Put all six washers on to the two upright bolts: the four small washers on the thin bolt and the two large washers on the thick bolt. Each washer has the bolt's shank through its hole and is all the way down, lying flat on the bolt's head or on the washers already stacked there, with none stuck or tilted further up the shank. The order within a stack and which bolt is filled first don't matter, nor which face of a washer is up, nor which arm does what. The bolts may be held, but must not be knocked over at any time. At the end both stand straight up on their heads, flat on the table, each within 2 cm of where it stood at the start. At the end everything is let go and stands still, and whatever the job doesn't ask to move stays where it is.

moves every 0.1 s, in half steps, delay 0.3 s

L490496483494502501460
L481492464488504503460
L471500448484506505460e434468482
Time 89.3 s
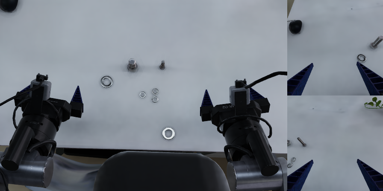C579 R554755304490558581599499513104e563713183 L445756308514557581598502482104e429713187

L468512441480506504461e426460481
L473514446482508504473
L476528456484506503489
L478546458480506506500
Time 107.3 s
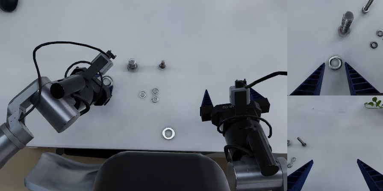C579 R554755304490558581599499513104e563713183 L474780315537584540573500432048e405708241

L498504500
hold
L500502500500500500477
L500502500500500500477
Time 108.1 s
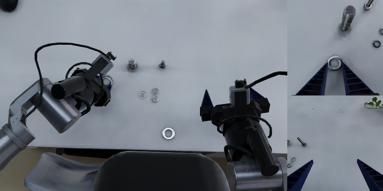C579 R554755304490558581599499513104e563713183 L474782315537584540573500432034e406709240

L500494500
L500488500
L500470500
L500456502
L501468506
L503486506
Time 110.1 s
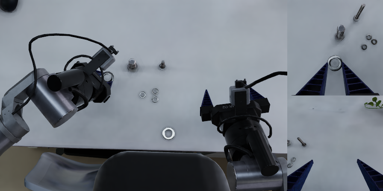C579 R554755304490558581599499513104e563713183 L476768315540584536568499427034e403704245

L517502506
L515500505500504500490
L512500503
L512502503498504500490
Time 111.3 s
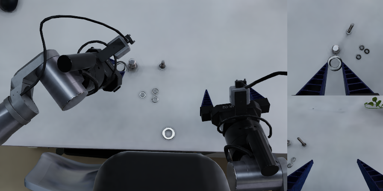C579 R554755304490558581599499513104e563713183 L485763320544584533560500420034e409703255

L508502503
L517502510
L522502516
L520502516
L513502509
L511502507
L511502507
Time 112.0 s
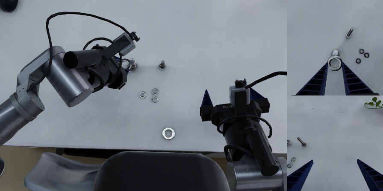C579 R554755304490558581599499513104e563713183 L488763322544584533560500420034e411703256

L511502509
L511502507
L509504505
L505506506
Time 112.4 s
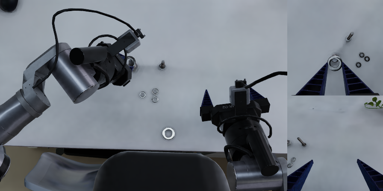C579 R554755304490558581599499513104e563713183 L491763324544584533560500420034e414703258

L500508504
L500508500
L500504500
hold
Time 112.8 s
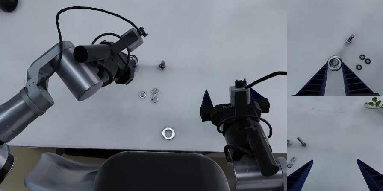C579 R554755304490558581599499513104e563713183 L493764325544584533560500420034e416704259

hold
hold
hold
hold
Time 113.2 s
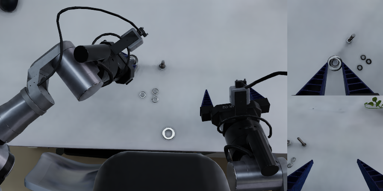C579 R554755304490558581599499513104e563713183 L493765325544584533560500420034e416704259

hold
L502502500
L502502500
L500504498
L498506500
L500506500
L500506500
L500506498
L500506498
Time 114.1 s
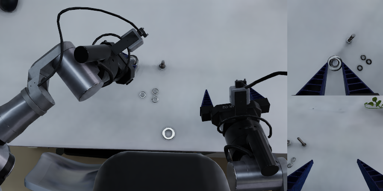C579 R554755304490558581599499513104e563713183 L493765325544584533560500420034e416704259

L500508500
L500506500
L500504500
L500502500
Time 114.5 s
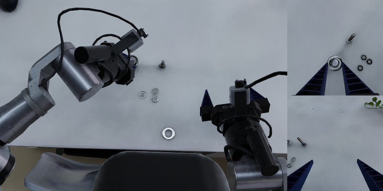C579 R554755304490558581599499513104e563713183 L493766325544584533560500420034e416704259

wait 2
R511498493496500500500 L500508500
R521494486492500499500 L502514500
R540492478486500497500e569486510 L502520498
R550494471480498498500e586480514 L500524498
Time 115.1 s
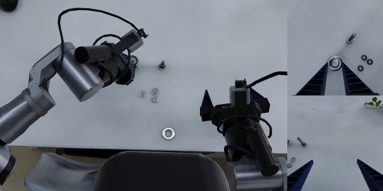C579 R555755304490559580599499513104e565712183 L493767325544584533560500420034e417704259

R554496471480496496500 L498526498
R550498475484498498500 L500526498
R537502482490500497500 L500524500
R525504490492500499500 L500524498
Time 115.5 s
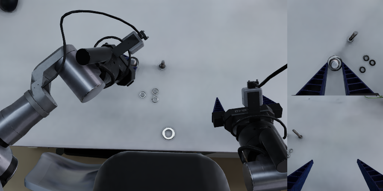C579 R562755298490569572599500514104e576710185 L493771325544584533560500420034e418705258

R510502495 L498520498
R506500501 L500518498
R500500500 L500512500500500500515
L500510500500500500515
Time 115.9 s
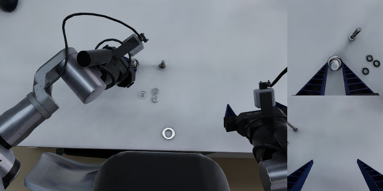C579 R569756294490574566599501515104e582707186 L493776325544584533560500420034e419706257

L500500500500500500511
L500492498
L500470498
L498450502
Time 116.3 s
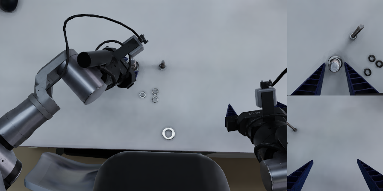C579 R569756295490574566599500515104e583707186 L493778325544584533560500420047e419707257

L502434504
L502428504
L509432487500504500500
L516440474502508500500
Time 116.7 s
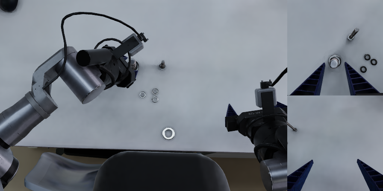C579 R569756295490574566599500515104e583707186 L493771325543584532560500420048e417705258

L528466453502508500500
L533486443500508500500
L534500433498510500500
L534498437500508498500e510524475
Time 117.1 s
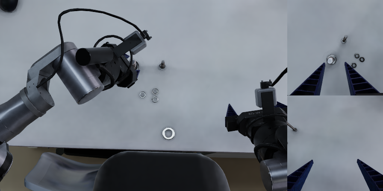C579 R569756295490574566599500515104e583707186 L495759321544584532558500418048e415703259

L536500432500508498500e513526473
L536500432500508498500
L534500433500510500500
L536498432498510500500
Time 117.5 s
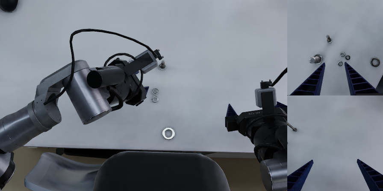C579 R569756295490574566599500515104e583707186 L502758309546584529553500415048e416706256

L534498435498508500500
L532500435500508500500
L532500433500510500500
L534500433500510500500
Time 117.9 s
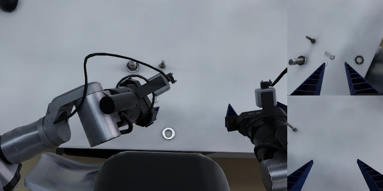C579 R569756295490574566599500515104e583707186 L509758295548584526548500412048e419710252

L529524445500510498500
L522546456498510498500
L511552467498506502500
L506546481500506502500e506512475
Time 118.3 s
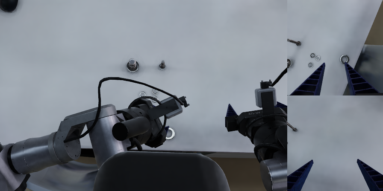C579 R569756295490574566599500515104e583707186 L515759283550584523542501409048e422713249

L501540492e500508480
L498536498498502500500
L500528498
L496524498
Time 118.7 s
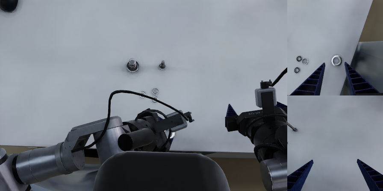C579 R569756295490574566599500515104e583707186 L518768277551584521537501407048e423715245

L498518500500502500500
L498516500
L498514500
L498514498500502502500
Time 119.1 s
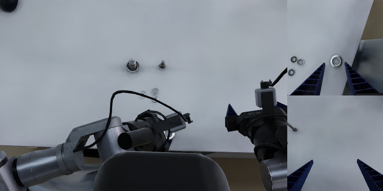C579 R569756295490574566599500515104e583707186 L518774277551584519535500406048e423716243

L498514498
L500510500
L500506500
hold
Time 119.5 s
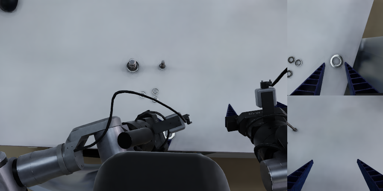C579 R569756295490574566599500515104e583707186 L518776277551584519534500406048e423716243

hold
hold
hold
L504510498
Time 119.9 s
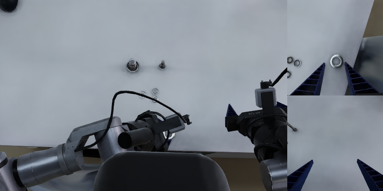C579 R569756295490574566599500515104e583707186 L518777277551584519534501406048e423716243

L505522493
L503524494
L500520496
L500512498
L500508498
hold
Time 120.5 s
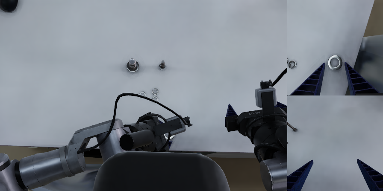C579 R569756295490574566599500515104e583707186 L519781276551584519534501406048e423716242

hold
L500500500498500500478
L500500500498500500478
L498500502500500500487
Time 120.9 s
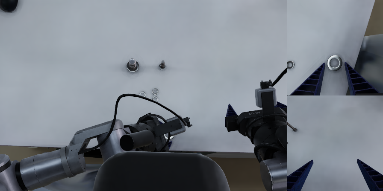C579 R569756295490574566599500515104e583707186 L519782276551584519534501406048e424717241

L498500502500500500491
L498500502500500500491
L498500500500500500491
L500494500
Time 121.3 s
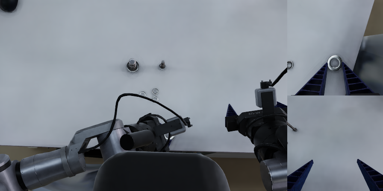C579 R569756295490574566599500515104e583707186 L519782276551584518534500406035e424717242

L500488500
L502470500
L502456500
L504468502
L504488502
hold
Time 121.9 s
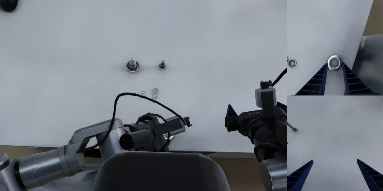C579 R569756295490574566599500515104e583707186 L518780276550584518534500406035e423716242

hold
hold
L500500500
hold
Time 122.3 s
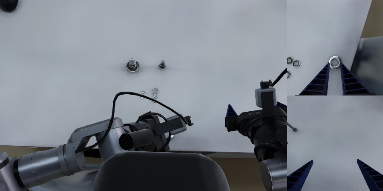C579 R569756295490574566599500515104e583707186 L519776276551584518534500406026e423716243

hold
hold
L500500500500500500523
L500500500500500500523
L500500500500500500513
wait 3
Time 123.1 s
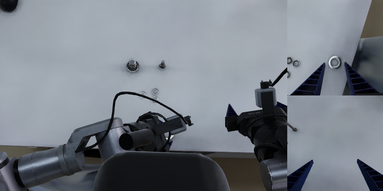C579 R569756295490574566599500515104e583707186 L519776276551584518534500406048e423716243

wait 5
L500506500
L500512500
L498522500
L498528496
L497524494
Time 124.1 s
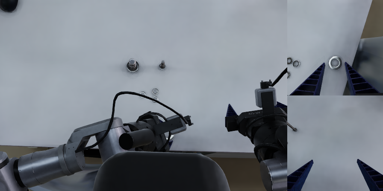C579 R569756295490574566599500515104e583707186 L519777276551584518534500406048e423716243

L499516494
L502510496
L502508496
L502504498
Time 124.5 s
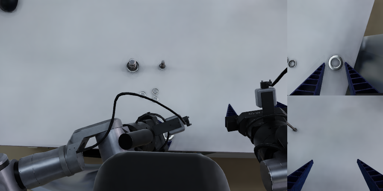C579 R569756295490574566599500515104e583707186 L518781276551584519534500406048e423716242

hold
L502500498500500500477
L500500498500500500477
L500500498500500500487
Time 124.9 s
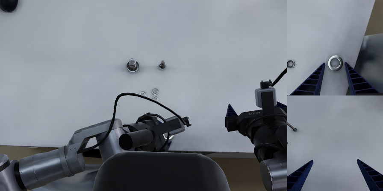C579 R569756295490574566599500515104e583707186 L518782276551584518534500406048e423716242

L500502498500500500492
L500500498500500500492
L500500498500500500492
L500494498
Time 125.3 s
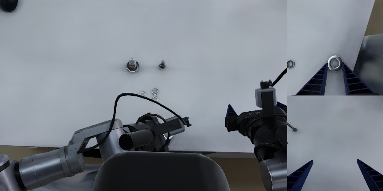C579 R569756295490574566599500515104e583707186 L518782276551584519534500406035e423716241

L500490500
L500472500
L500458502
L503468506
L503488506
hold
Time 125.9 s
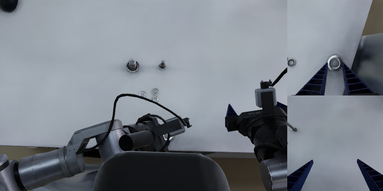C579 R569756295490574566599500515104e583707186 L518779275551584518534500406035e423716242

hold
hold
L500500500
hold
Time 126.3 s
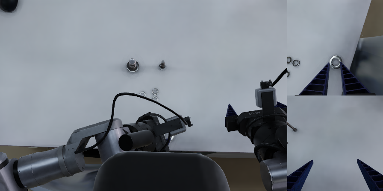C579 R569756295490574566599500515104e583707186 L518776275551584518534500406027e423716242

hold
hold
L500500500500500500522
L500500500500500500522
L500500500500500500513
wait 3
